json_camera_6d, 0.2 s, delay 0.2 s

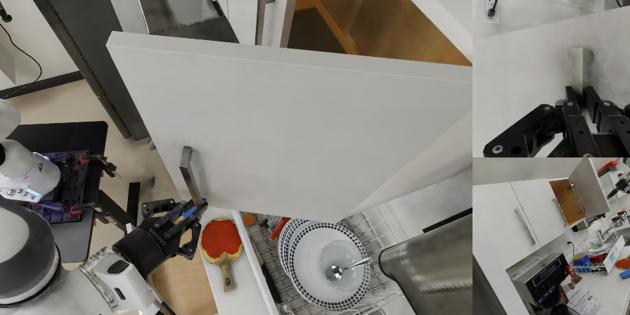R -73 91 578, 62 -48 62, -75 -59 30, 17. Camera 1120, 0 -46 -89
{"arm": {"position": [-0.073, 0.091, 0.578], "rotation": [-0.227, 0.650, 0.725, -0.750, -0.592, 0.296], "gripper": 0.017}}

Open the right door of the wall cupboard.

{"arm": {"position": [-0.070, 0.092, 0.579], "rotation": [-0.230, 0.650, 0.724, -0.747, -0.595, 0.297], "gripper": 0.039}}
